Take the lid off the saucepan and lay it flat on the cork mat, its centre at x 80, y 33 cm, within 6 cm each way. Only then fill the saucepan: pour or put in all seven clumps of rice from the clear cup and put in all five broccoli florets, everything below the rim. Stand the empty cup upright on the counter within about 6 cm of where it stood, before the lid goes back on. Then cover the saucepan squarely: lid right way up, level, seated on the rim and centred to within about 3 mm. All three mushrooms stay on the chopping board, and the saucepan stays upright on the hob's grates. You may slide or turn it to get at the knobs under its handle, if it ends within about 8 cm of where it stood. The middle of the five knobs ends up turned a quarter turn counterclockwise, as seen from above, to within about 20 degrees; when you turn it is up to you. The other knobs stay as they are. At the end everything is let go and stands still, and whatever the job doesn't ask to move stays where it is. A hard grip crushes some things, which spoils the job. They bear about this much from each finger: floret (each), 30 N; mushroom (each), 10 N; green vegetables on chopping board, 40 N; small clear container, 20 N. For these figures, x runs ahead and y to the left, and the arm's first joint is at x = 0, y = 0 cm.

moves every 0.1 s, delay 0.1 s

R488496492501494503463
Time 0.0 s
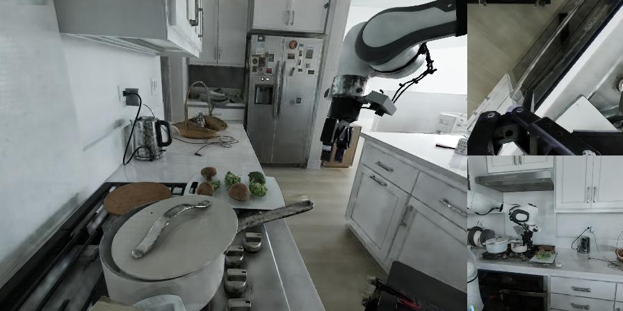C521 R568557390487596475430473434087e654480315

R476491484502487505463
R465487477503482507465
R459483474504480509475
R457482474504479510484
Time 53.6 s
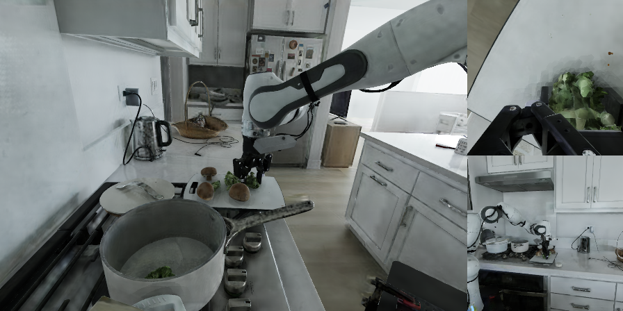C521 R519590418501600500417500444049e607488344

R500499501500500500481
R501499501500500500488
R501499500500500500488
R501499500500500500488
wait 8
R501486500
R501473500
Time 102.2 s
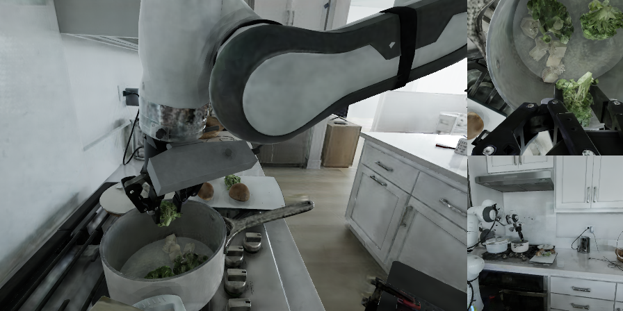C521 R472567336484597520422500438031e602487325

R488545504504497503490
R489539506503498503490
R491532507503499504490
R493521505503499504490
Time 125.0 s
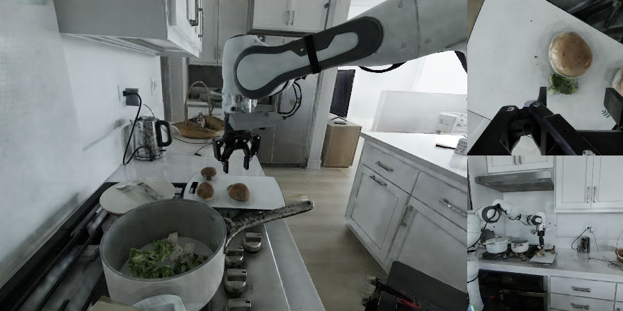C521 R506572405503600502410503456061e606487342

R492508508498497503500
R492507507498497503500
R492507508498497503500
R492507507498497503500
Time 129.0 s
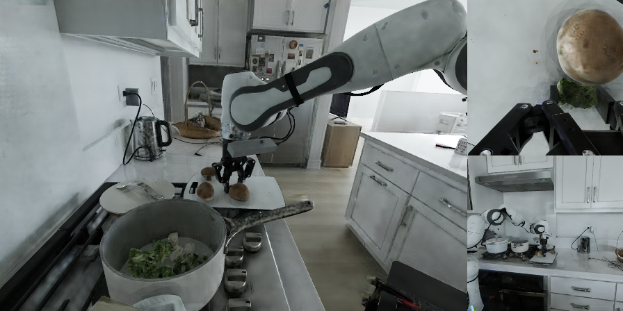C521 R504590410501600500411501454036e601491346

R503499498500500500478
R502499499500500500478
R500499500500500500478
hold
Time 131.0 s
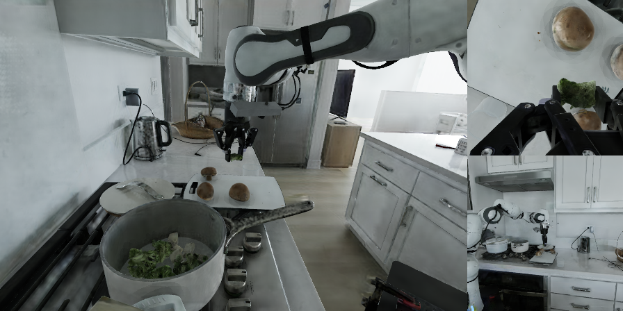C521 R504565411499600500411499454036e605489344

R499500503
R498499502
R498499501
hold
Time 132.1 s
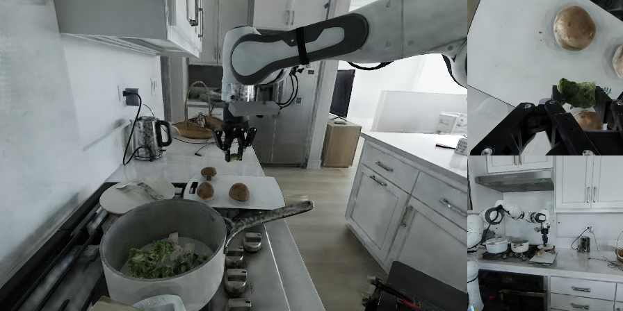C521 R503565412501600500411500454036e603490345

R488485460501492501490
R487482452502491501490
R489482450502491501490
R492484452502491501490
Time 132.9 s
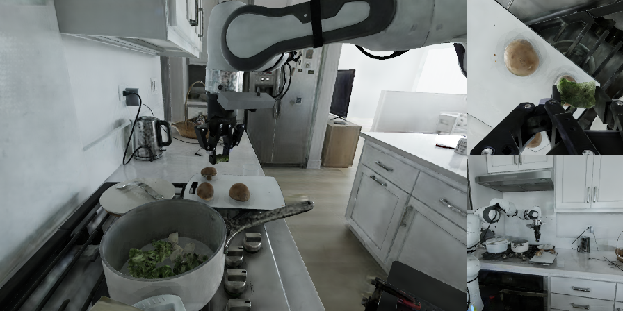C521 R492557386497600499421497439036e605487338

R495495455505491500490
R495497457505491500490
R494498457505491500490
R492499457506491501490
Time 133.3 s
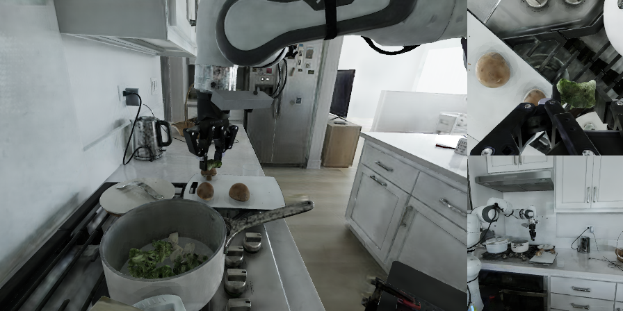C521 R488556371497600499428497431036e605486335

R492500458506491501490
R491500458506492502490
R489500459506492502490
R488499459506492503490
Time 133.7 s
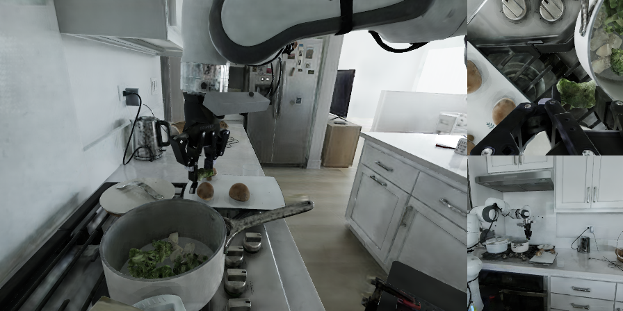C521 R484555357497600499435497424036e604486332

R486501460506492503490
R484503460506492504490
R482504460506492504490
R481515464506492504490
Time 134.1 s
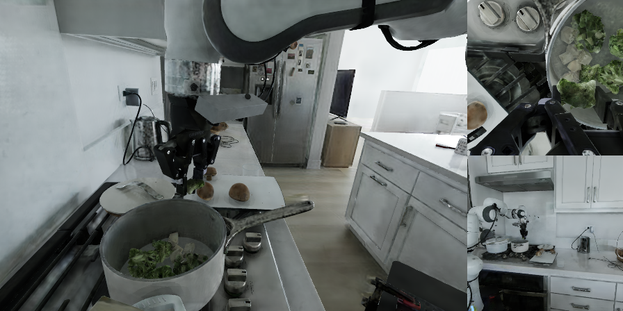C521 R481555343496600500443498418036e603487329

R480525467506493504490
R480532471505494503490
R483540480505497503490
R485545488504499503490
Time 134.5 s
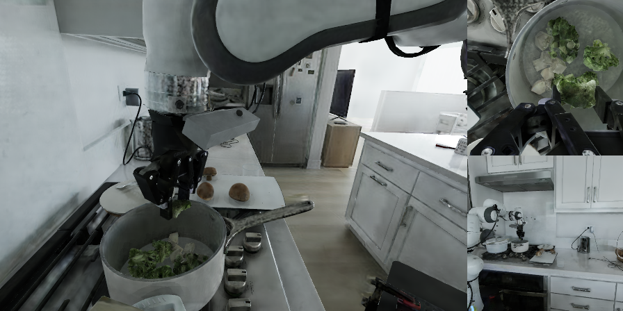C521 R476562332495600501451498413036e601488328

R488546495504500503490
R491535498504501503490
R493530500504502503490
R495524500504502503490
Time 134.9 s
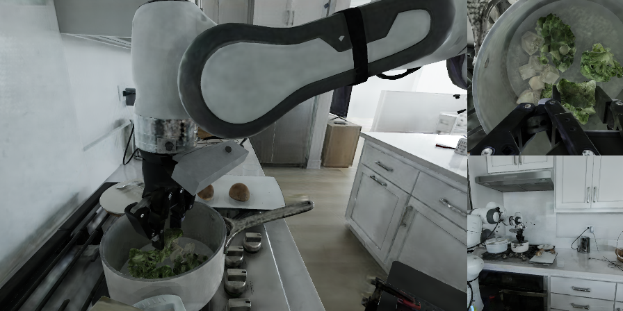C521 R474574331495600501451499413036e597490328

R496522501504502503490
R496520501504502503490
R496517501504502504490
R496515501504501504490
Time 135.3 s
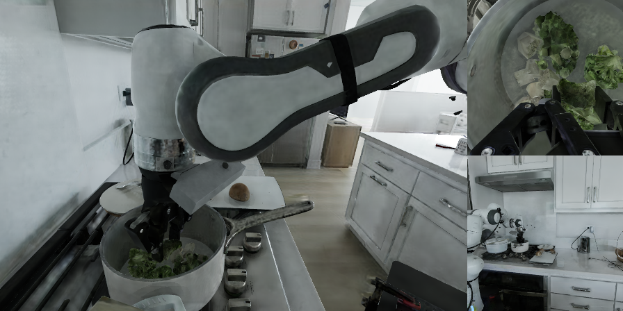C521 R473580331495600501451499413036e595491328

R497511501504501503490
R497510502504501503490
R497510502504502503490
R497511502504502503490
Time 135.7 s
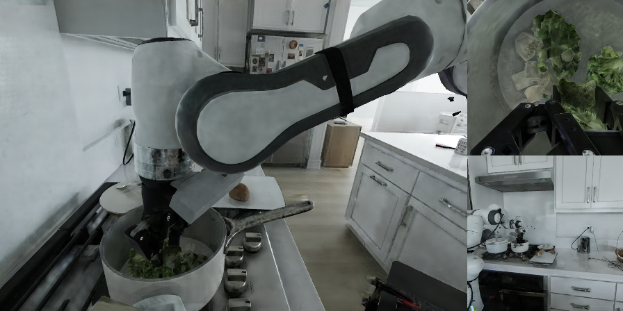C521 R473582331495600501451499413036e595491328

R497512502504502503490
R497509502504501503490
R497506502504501504490
R497504502504501504516
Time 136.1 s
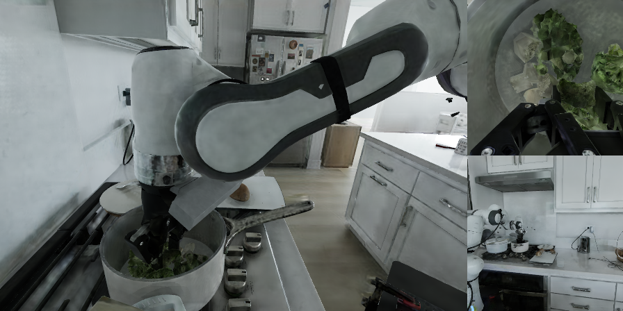C521 R473584331495600501451499413036e594492328

R498503502504501503516
R499503502504502503516
R499503501504502503509
R500502500503501503500
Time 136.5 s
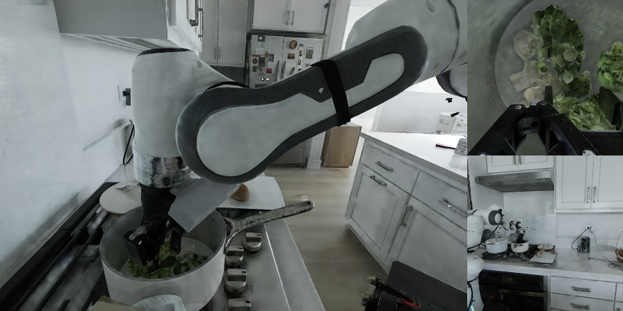C521 R472585332494600503451500413052e594492328

hold
R502498499
R503497500
R502497500
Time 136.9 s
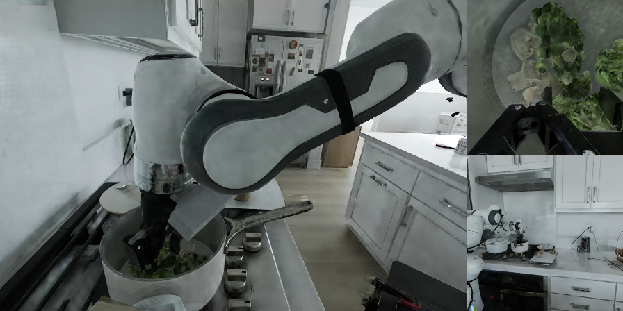C521 R472586331492600505450500413051e595491328

R502498500
hold
hold
hold
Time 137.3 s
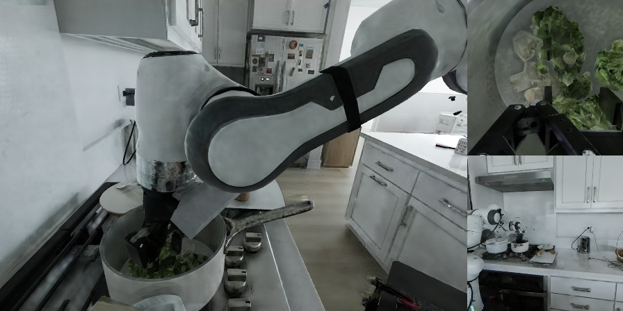C521 R473585331492600505450500413051e596491328

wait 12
R500476503499499501500
R502452505499497503500
R506430510498496504500
R514418513497494504500
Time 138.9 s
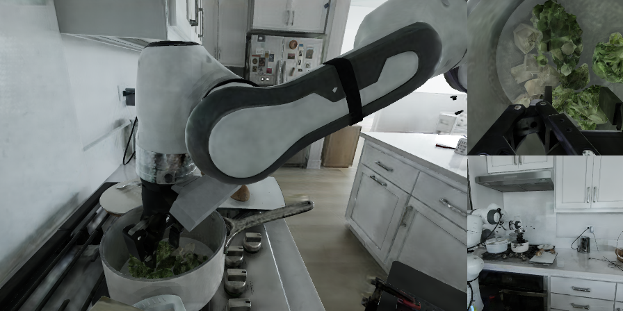C521 R471577333488599506451499413051e598489328

R524432520496494502487
R530453525496494501487
R531473526496494500489
R528489520496495500500
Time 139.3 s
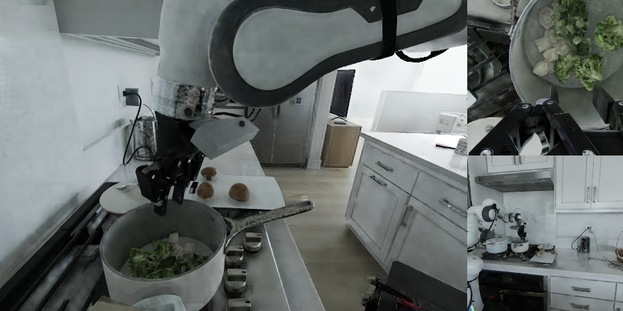C521 R475558341482598504454495411038e606485328

R526497515496495499500
R523500511497495499500
R520500509497496500500
R517499508497496501500
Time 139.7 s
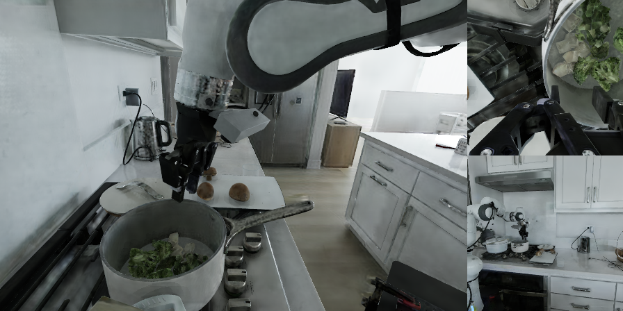C521 R480558347483599503456495410038e611483328

R515498506497497501500
R513498505497497502500
R512498504497497502500
R511498504497497502500
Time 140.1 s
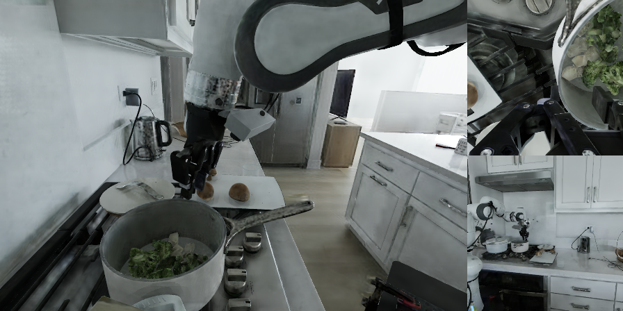C521 R483559350483598502457494410038e613482328

R511498505497497502500
R509498503498497501500
R507498500498497501500
R505497498498498501500
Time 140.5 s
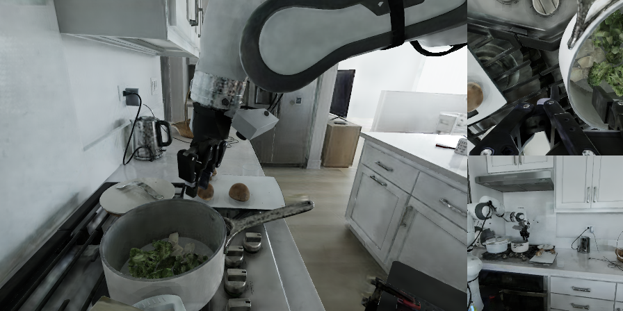C521 R485559352482598502458494410038e614482328

R504497497498498501500
R504497497498498501500
R504497497498498501500
R504498498498498501500
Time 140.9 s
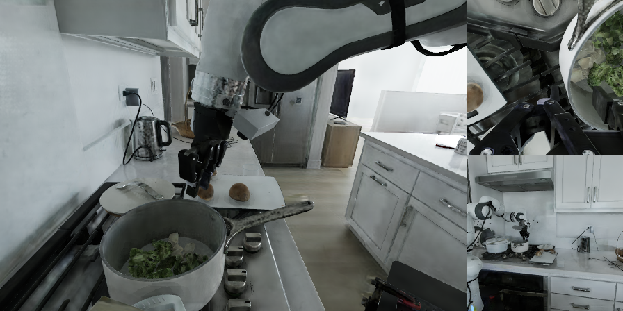C521 R485558351482598501458493409038e615482328

R503498499
R502499500
hold
hold
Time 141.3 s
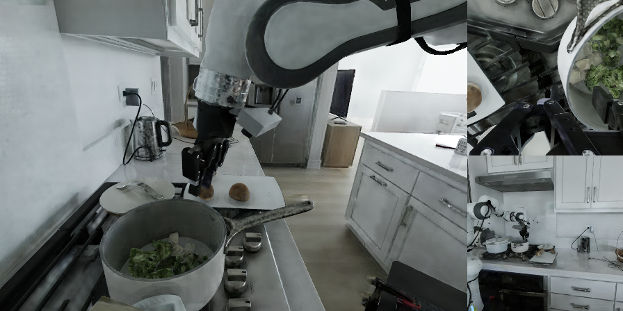C521 R486558351481598499460492409038e616481328

hold
hold
R498513500
R498526500
R498536500
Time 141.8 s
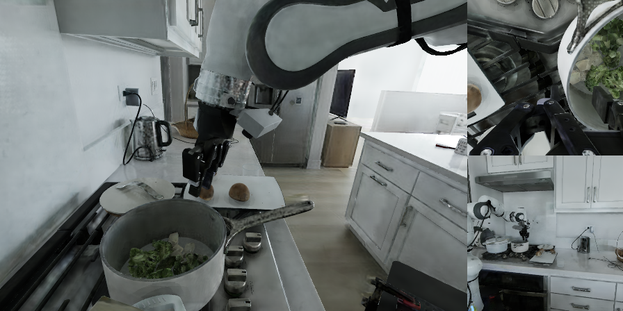C521 R486560351481598500460492409038e616482328

R497537500
R496532500
R496526500
R496520500
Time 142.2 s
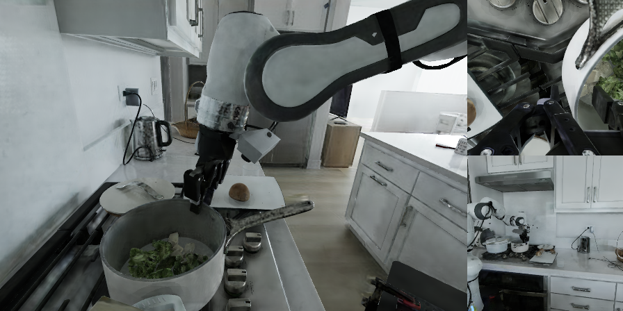C521 R486570351481598499459492409038e615482328

R496514500
R496509500
R496505500
R496503500
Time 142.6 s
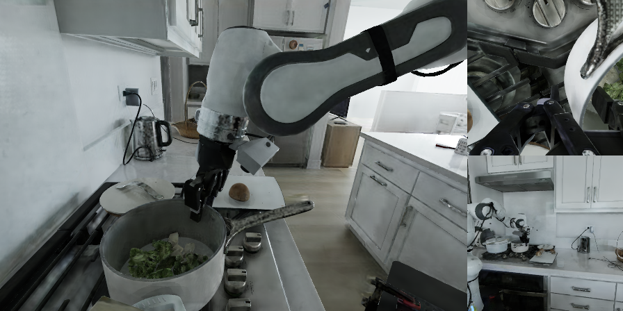C521 R486573351481598499459492409038e614482329

R496503500
R496503500
R496502500
R496502500500500500462
R496500499500500500462
R497499499500500500465
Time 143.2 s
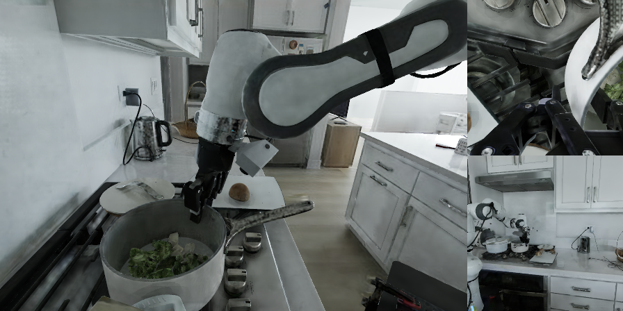C521 R486574351481598499459491409026e613482329

R497498499500500500474
R498498499500500500483
R499499499500500500492
R499499499500500500493
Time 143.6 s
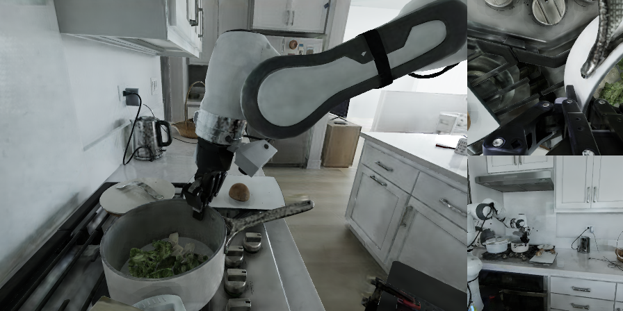C521 R485574351481598499460491409006e613483329

R499499499500500500493
R499499499500500500493
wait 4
R499493499
R500487499
R500485500
R501483500
R501483500
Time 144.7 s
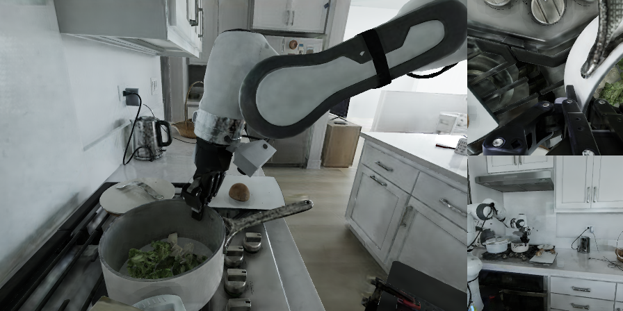C521 R485574351481598499460491409006e612483329

R501483500
R502483500
R502483500
R502483501
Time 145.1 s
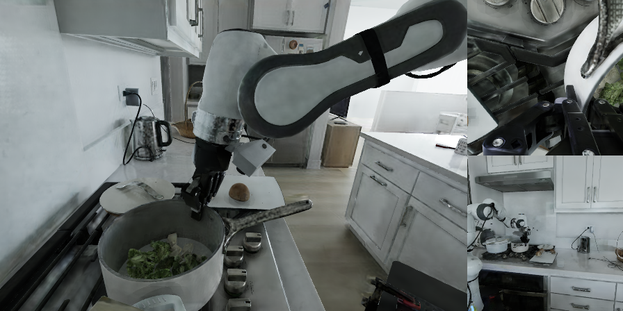C521 R485574351482598499460491409006e612483329

R502484501
R501484501
R500486502
R501489501
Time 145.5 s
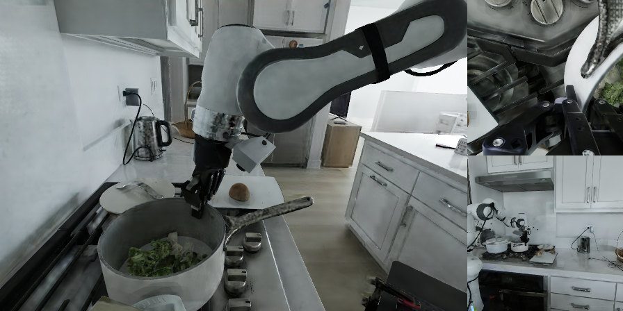C521 R485571351482598499460491409006e613483329

R502493501
R503497501
R503500501
R502502501
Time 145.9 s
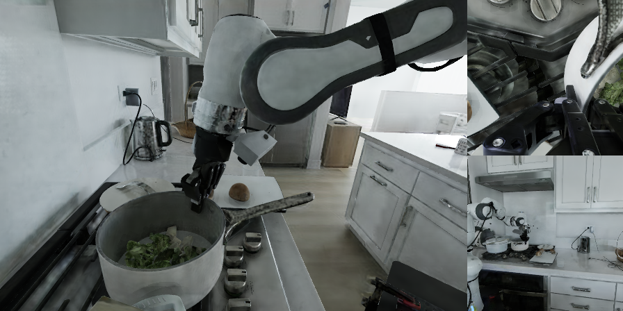C521 R485569351481598499460491409006e614482329

R502503501
R502503501
R501503501
hold
hold
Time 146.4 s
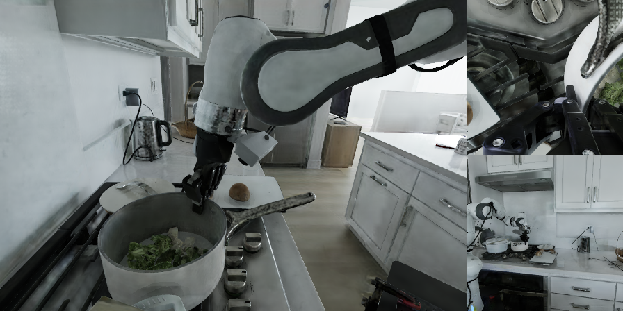C521 R485570351482598499460492409006e614482329

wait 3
R490499502500496501493
R481499504500492501493
R472499506500487501493
R464500508500485500493
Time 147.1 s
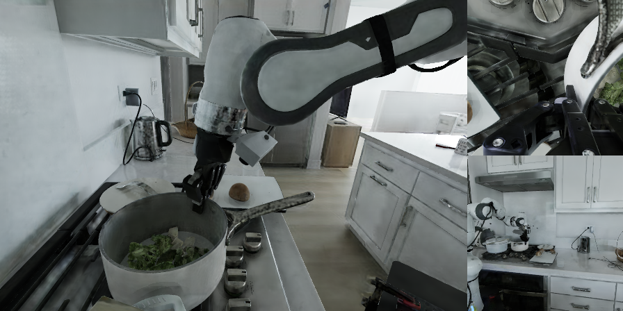C521 R484569351481598499464492407006e612483329

R461503509499484499493
R462505508498485498493
R468506507498487498493
R473507505498489498493
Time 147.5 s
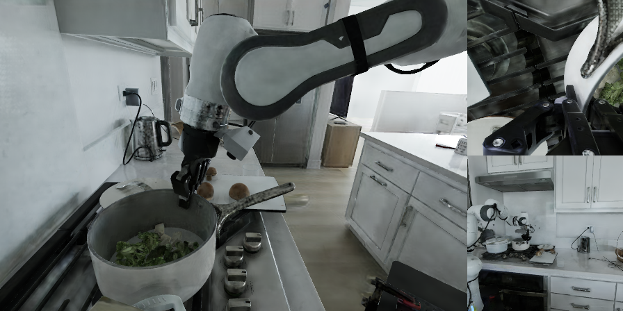C521 R476569354480598498476493403007e606485331

R477507502497490498493
R481507500497491498493
R485506499497492497493
R488509497497494497493
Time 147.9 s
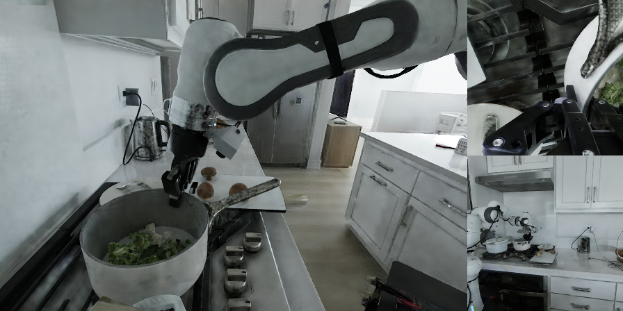C521 R471570355480598498482494402007e602488333

R491511497497495498493
R493512496497496498493
R494512496497497498493
R494512496497497498493
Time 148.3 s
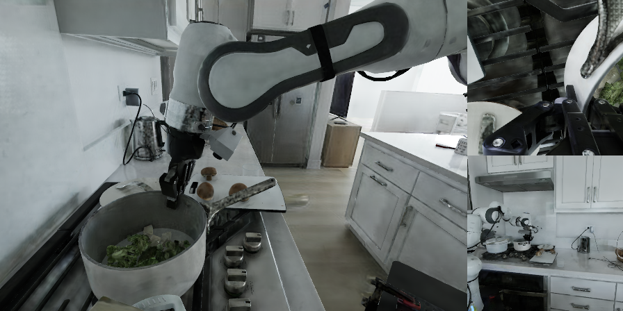C521 R471571356481598497483494402007e600489334

R494510496497497499493
R494508496497497499493
R494507496497497499493
R494506496497497499493
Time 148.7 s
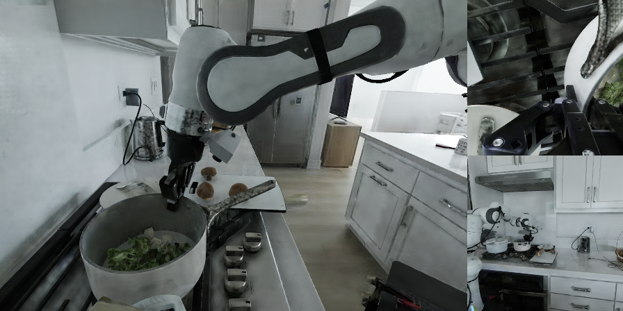C521 R471572356481598497483494402007e600489334

R494506496497497499528
R494506496497497499528
R494505496497497499527
R501515497498497497518
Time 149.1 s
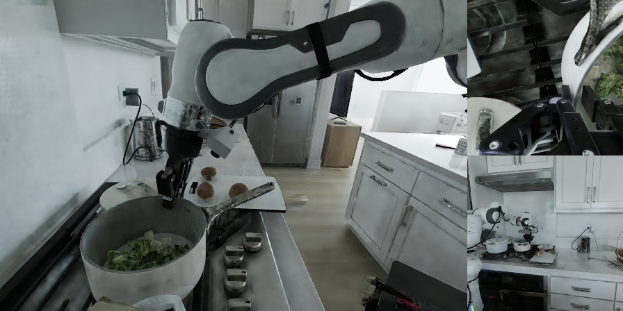C521 R468568355478597495484491402024e599489334

R505525499499498495509
R505525500500499495500
R504519501500500497500
R503509501
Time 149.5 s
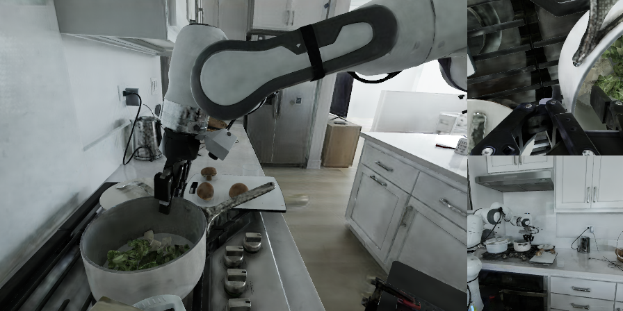C521 R469574354482598493486490402034e598490335

R503500502
R502495502
R502495501
R502495501
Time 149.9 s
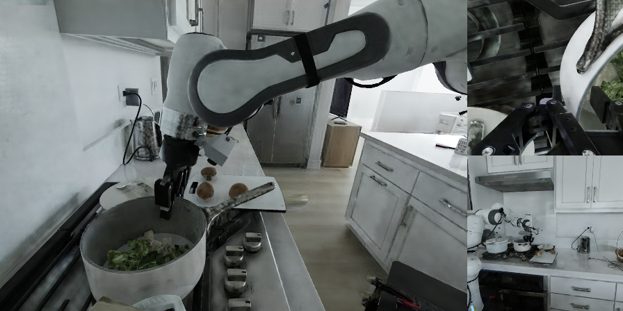C521 R469575354483598493486490402034e597491335

R502496501
R502498501
R502501501
R503502501
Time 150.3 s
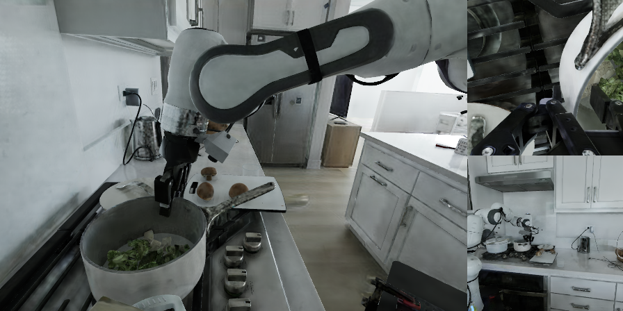C521 R469573354482598493486491401034e598490335

R503503501
R502502500
hold
hold
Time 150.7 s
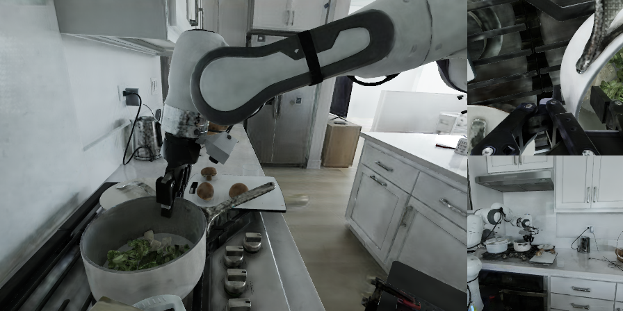C521 R469574355483598494486491401034e598490335

hold
R499475500502498501500
R499451500503496501500
R511447493504495501500
